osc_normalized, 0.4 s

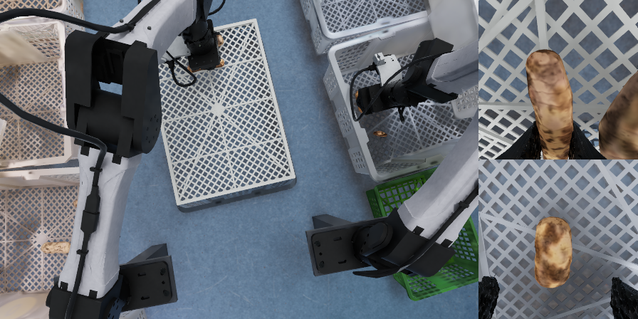R 312 -418 77, 19 2 -98, 9 -100 0, 78. L 446 -1 168, -9 -10 -99, 100 1 -9, 20. Camera 143 -17 862, 9 -2 -100, -17 -98 1

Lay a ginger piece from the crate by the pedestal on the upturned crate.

[0.002, -0.001, 0.001, 0.000, 0.000, 0.000, -0.67, 0.003, -0.001, 0.001, -0.001, -0.005, -0.003, 1.00]
